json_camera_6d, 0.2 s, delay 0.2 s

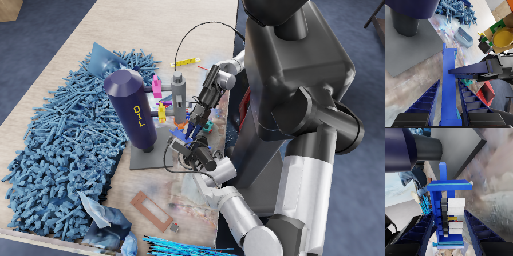R -14 42 937, -51 85 12, 36 8 93, 63. L -10 60 896, -29 -31 90, 51 -85 -13, 42. Camera 887, 0 -53 -85
{"right": {"position": [-0.014, 0.042, 0.937], "rotation": [-0.781, -0.519, 0.348, 0.361, 0.081, 0.929], "gripper": 0.063}, "left": {"position": [-0.010, 0.060, 0.896], "rotation": [-0.808, -0.426, -0.407, 0.512, -0.850, -0.127], "gripper": 0.042}}

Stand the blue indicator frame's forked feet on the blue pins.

{"right": {"position": [-0.014, 0.042, 0.937], "rotation": [-0.780, -0.519, 0.349, 0.361, 0.082, 0.929], "gripper": 0.022}, "left": {"position": [-0.012, 0.059, 0.900], "rotation": [-0.808, -0.426, -0.407, 0.512, -0.850, -0.127], "gripper": 0.000}}
